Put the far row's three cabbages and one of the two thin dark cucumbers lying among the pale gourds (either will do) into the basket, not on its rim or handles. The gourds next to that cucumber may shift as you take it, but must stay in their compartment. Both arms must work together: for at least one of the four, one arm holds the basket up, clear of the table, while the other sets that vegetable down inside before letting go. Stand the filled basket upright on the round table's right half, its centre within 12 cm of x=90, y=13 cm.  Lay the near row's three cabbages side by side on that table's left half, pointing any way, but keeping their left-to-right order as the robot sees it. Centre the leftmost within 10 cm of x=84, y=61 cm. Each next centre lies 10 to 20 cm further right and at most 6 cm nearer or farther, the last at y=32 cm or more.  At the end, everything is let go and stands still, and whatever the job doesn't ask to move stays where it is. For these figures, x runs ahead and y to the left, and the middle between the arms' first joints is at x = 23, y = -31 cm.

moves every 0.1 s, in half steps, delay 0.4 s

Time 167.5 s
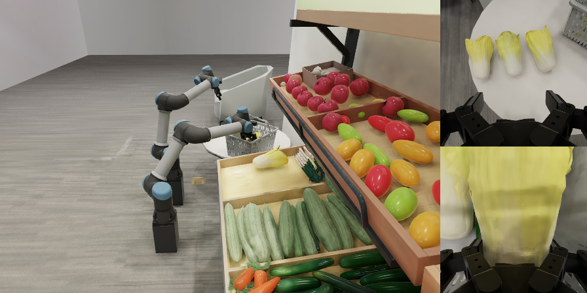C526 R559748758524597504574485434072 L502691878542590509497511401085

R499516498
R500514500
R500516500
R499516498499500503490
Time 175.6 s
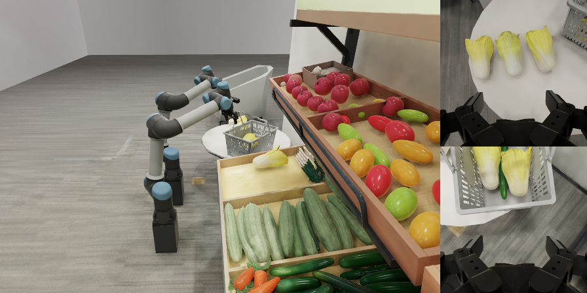C526 R519689728523596519564500423085 L502691878542590509498511401085

R472414401503534492500
R472414401503536492500
R482442436502524495500
R490470469501512497500
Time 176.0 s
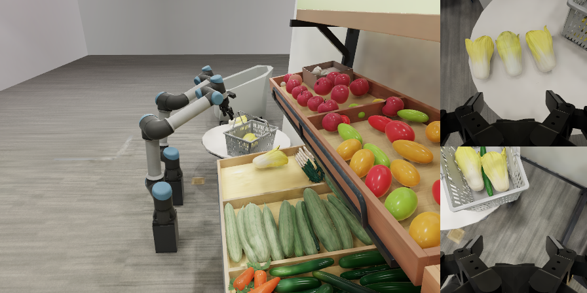C526 R514675711529594516548500412085 L502691878542590509498511401085

R499494496
R499494496
R499496498
R499496498
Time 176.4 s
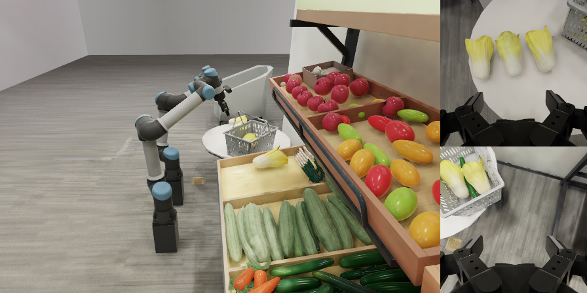C526 R510663697535593511531500405085 L502691878542590509498511401085

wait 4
R508500493
R528506472501502502500
R557514443501504504500
R586524411502508506500
R606534381504510505500
R618538351506512504500
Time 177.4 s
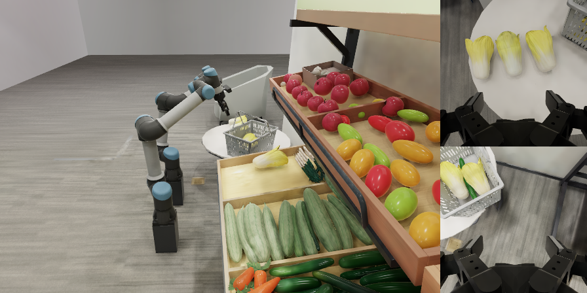C526 R511662696535593511531500405085 L502691878542590509498511401085

R619542325507512502500
R613540304507512502500
R600542289506512500500
R583538283508514499500
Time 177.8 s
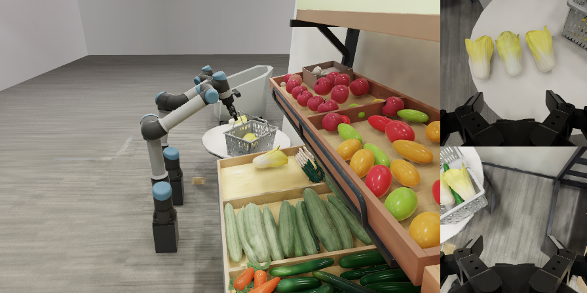C526 R526666679533594511526502403085 L502691878542590509497511401085

R562538289507514495500
R542532305507512495500
R527528333504510494500
R516522369505508496500
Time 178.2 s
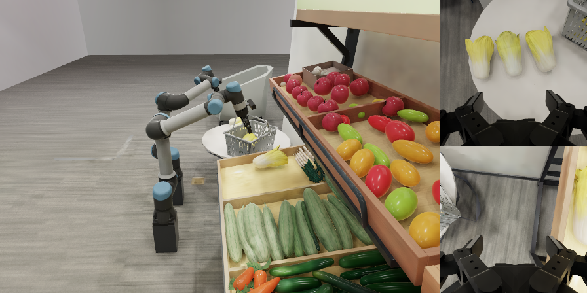C526 R545672644534593513518507402085 L502691878542590509497511401085

R509518417
R503510463
R503508490
R502506499
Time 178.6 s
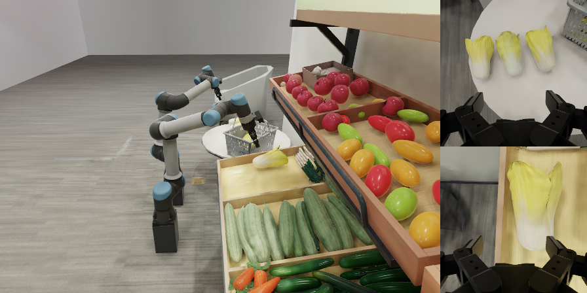C526 R552677611539591513511510401085 L502691878542590509498511401085

R503506501
R503504501
R503504501
hold
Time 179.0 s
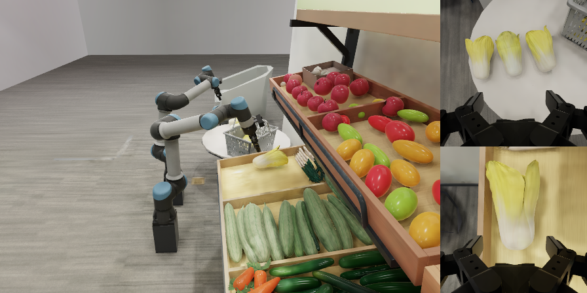C526 R552678603540591513509510401085 L502691878542590509497511401085

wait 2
R504510500500498500500
R506516500500496500500
R508522499502494499500
R508520499
R508520499503496501500
R508520499503496501500
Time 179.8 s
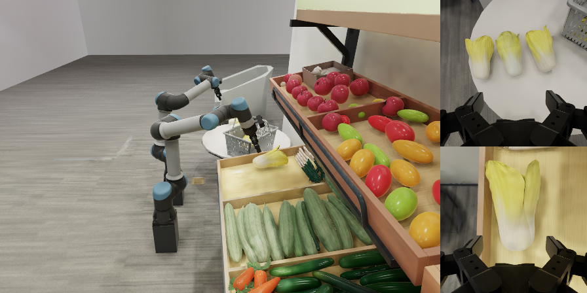C526 R553679603539591514510511401085 L502691878542590509497511401085

R508520499
R508520499502496499500
R510520498500496500500
R508518499501496502500
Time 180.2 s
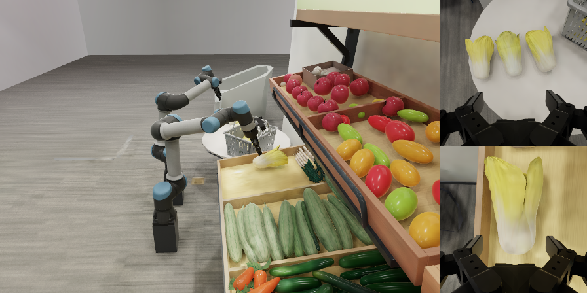C526 R554682603539591516513512402085 L502691878542590509498511401085

R508518499501496502500
R508518499
R509520501
R509516501
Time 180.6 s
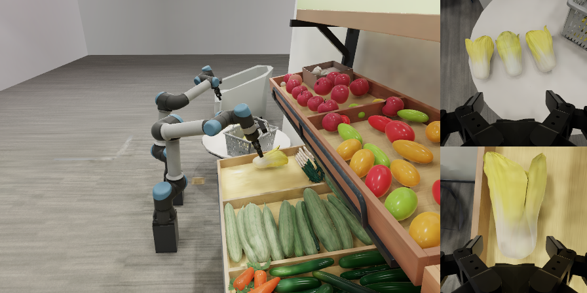C526 R556686604538591518515513402085 L502691878542590509497511401085

R508518503
R510518503
R508520503
R510518503
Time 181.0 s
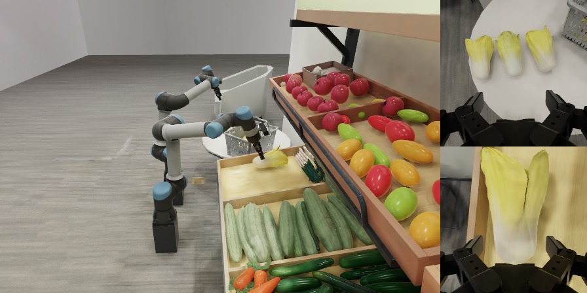C526 R557689604537591519517513402085 L502691878542590509497511401085

R508518505
R510518505
R505514502
R507512502
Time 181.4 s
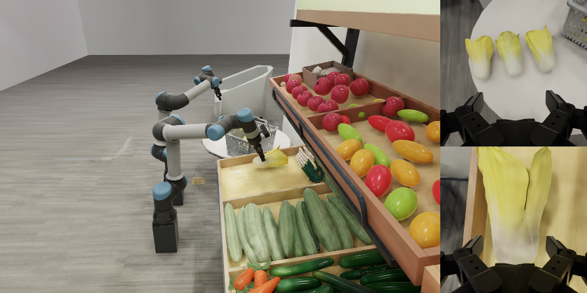C526 R558692604537591519517513402085 L502691878542590509497511401085

R505512502
R507512502
R505512502
R504510500
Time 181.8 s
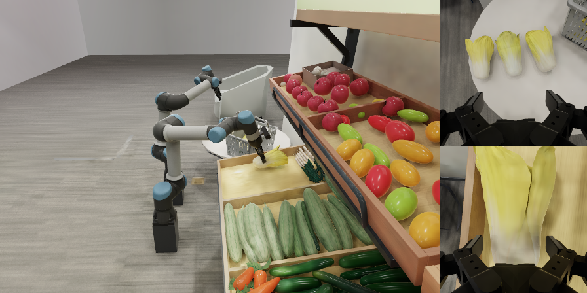C526 R560695605537591519517513402085 L502691878542590509497511401085

R505510502
R504508500
R505508502
R504508500
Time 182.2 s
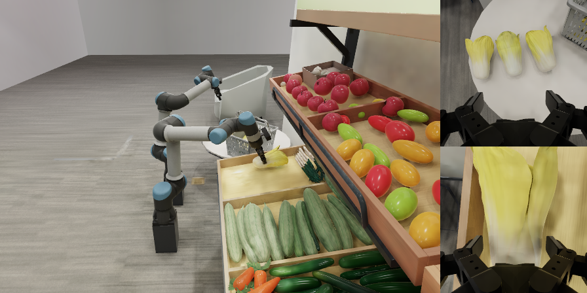C526 R561697605537591519517513402085 L502691878542590509497511401085

R504506500
R504506500
R504506500
R505506502
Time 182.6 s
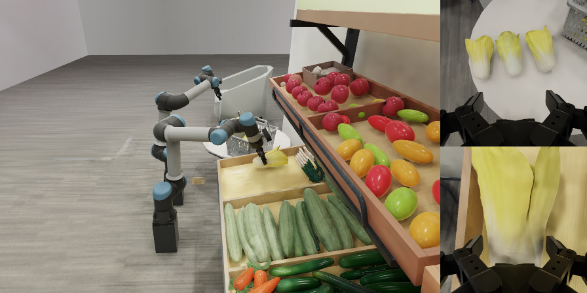C526 R562698606537591519517513402085 L502691878542590509497511401085

R504504500
R504504500
R503504501
R504504500
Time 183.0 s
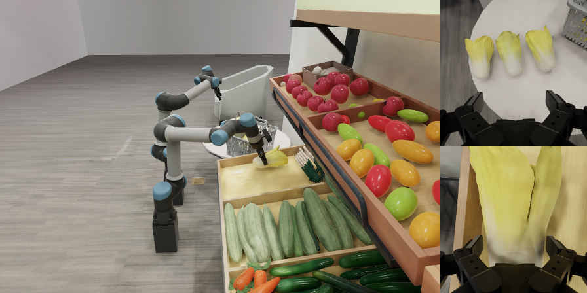C526 R562699606537591519517513402085 L502691878542590509497511401085

R504504500
R504504500
R504504500
R504504500
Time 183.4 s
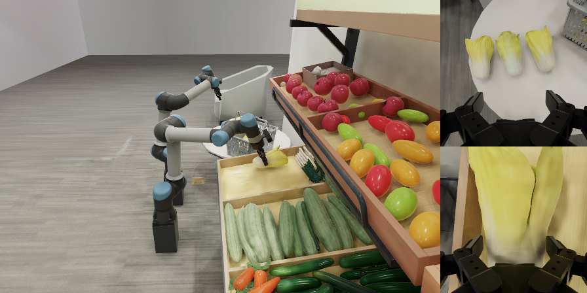C526 R563699606537591519517513402085 L502691878542590509497511401085

R504504500
hold
hold
hold
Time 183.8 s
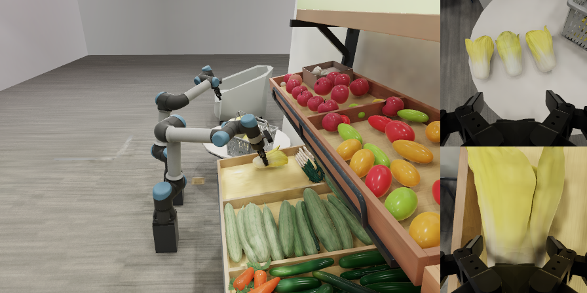C526 R564700606537591519517513402085 L502691878542590509497511401085

hold
R500500500502500499460
R498498501502500499460
R497496499500500500460
R497496499500500500460
R497498499500500500460
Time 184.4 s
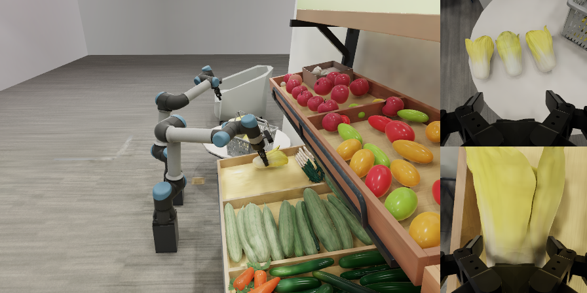C526 R564700606537591519517513402084 L502691878542590509497511401085

R500498500500498500460
R487454501
R475410503
R456386519495498504490
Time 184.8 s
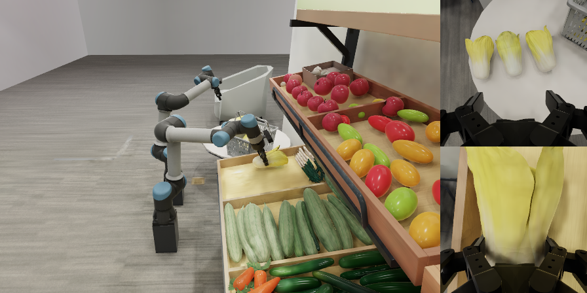C526 R564700606538591519517514402070 L502691878542590509497511401085

R445394536490496506490
R433410558485492510490
R426418569481492512490
R422424580482490514490
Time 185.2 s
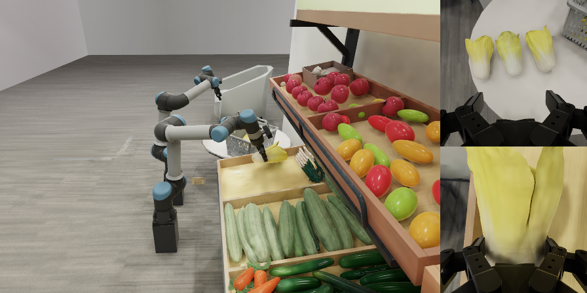C526 R561691607537591519518514403070 L502691878542590509497511401085

R420422581479490512490
R447448553488492507490
R475474523494498502490
R496494500
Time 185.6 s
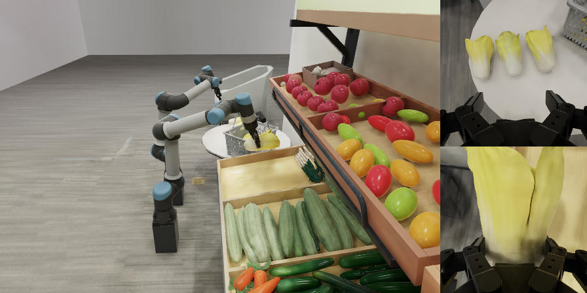C526 R550676617529595512521506402070 L502691878542590509497511401085

R496492500
R496494500
R496494500
R498496501
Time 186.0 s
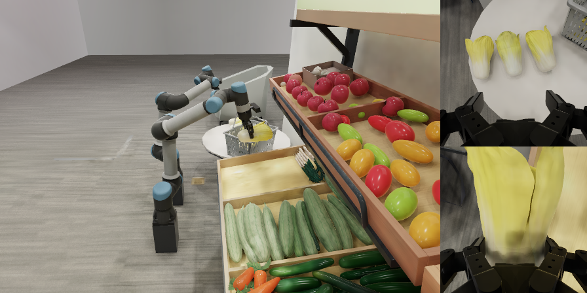C526 R542669625525597507525500403070 L502691878542590509497511401085

hold
hold
hold
hold
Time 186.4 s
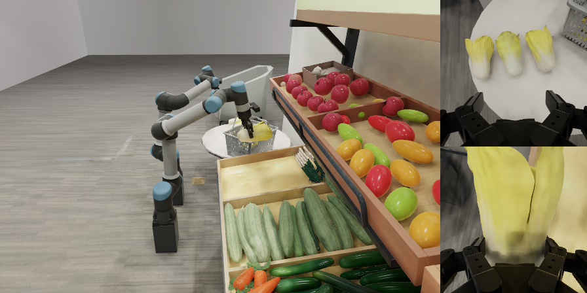C526 R542668625525597507524500403070 L502691878542590509497511401085

R505504513498498501490
R520516550499490503490
R539534605500482506490
R552556667499472509490
R551574720497466510490
R535590767495460510490
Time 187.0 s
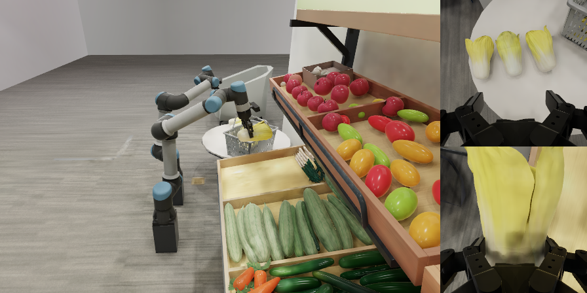C526 R542668626525597506525500403070 L502691878542590509497511401085

R510602801495458510490
R497570703497472508490
R475572707494474507490
R449580722494472507490
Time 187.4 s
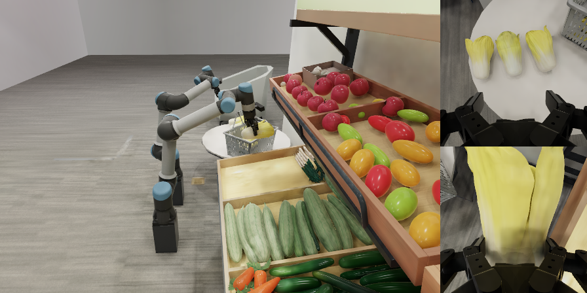C526 R550678657518598509541501409070 L502691878542590509497511401085

R451572699494474507490
R438568678495476504490
R430566667494478502490
R410580694493474505490
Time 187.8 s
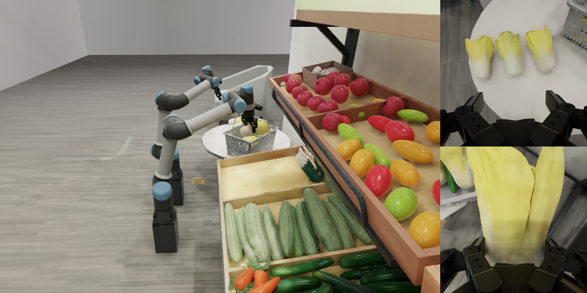C526 R548692698511599510558501419070 L502691878542590509497511401085

R436552622495484504490
R470526557496492501490
R491508516
R501504502
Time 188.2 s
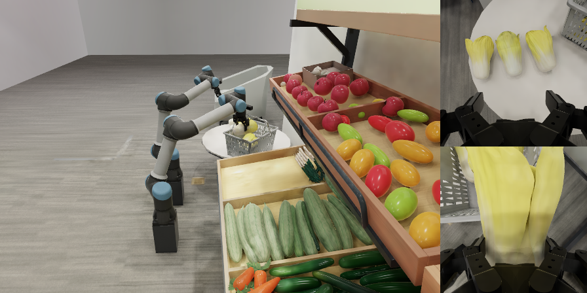C526 R536705734507599508571500429069 L502691878542590509497511401085

R501504502
R501504502
hold
hold
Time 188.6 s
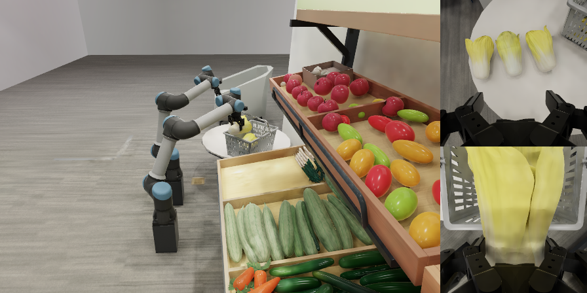C526 R530710744506600506574500433069 L502691878542590509497511401085

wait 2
R505504507
R510506513
R511508517
R511508517
R511506517
R514506518
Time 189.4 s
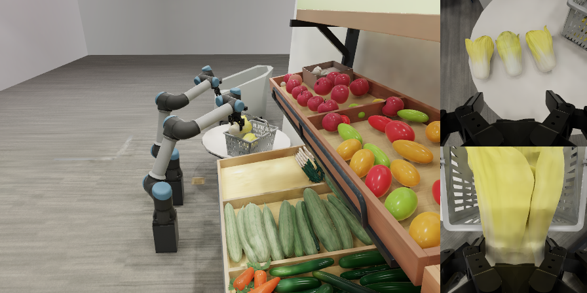C526 R531710745506600506574500433069 L502691878542590509497511401085

R511506517
R510506513
R508504514
R510504513
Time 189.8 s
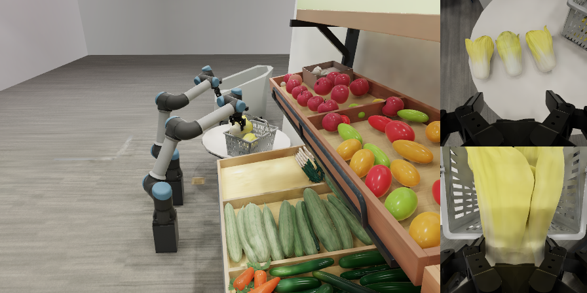C526 R533712748506600506574500433069 L502691878542590509497511401085

R511506517
R513506516
R512506519
R511506517
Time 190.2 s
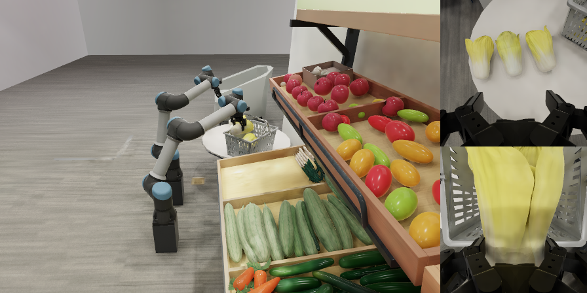C526 R535712751506600506574500433069 L502691878542590509497511401085

R511508517
R509506512
R507506512
R508508514502500499490
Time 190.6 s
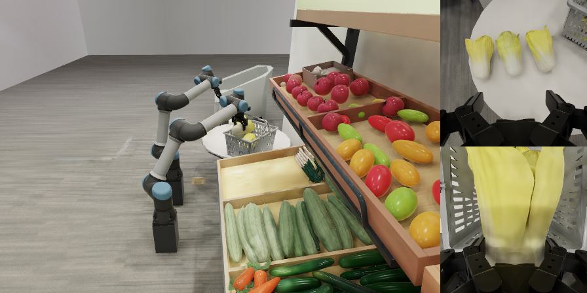C526 R537714754506600506574500433069 L502691878542590509497511401085

R509510518
R509510518504500500490
R509512518
R509512518
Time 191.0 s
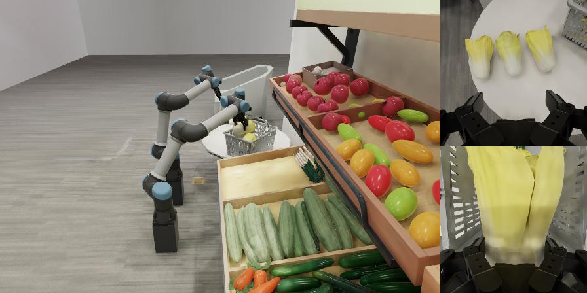C526 R539715757506600506574500433069 L502691878542590509497511401085

R510510515502502499490
R506512515504502499490
R504514516506502498490
R501516514507500497490
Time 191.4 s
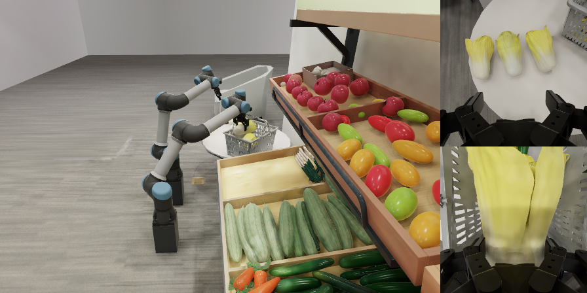C526 R540717760506600508575501433069 L502691878542590509497511401085

R501514514507500497490
R499514513507500497490
R501512514506500500490
R501510513506500500490
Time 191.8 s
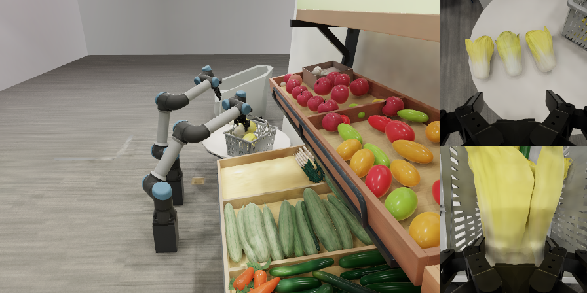C526 R542719763507599510574502433069 L502691878542590509497511401085

R501510513508500499490
R501514513509502496490
R499514513509502496490
R500512511507502497490
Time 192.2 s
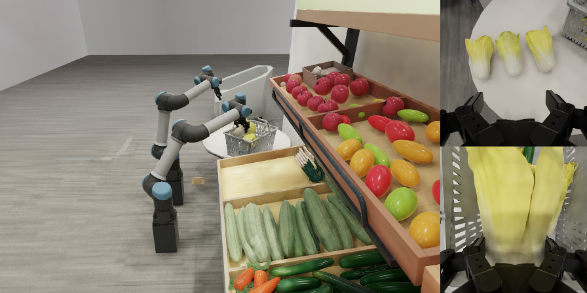C526 R542723765508599514574504433069 L502691878542590509497511401085

R500512511508500499490
R500510511510500498490
R498512511510502498490
R498506507507502497490
